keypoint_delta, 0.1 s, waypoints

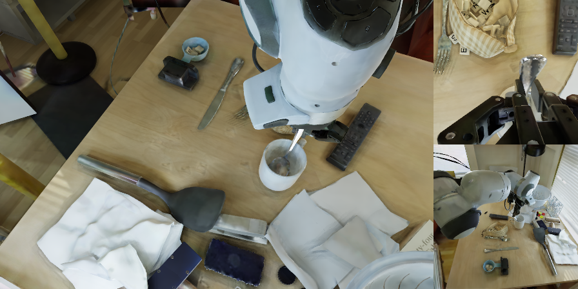R 154 457 277, 17 95 26, 83 0 -56, 15. Camera 596, 0 88 47, 100 0 0

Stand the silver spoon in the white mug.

R499500500482500514522500486
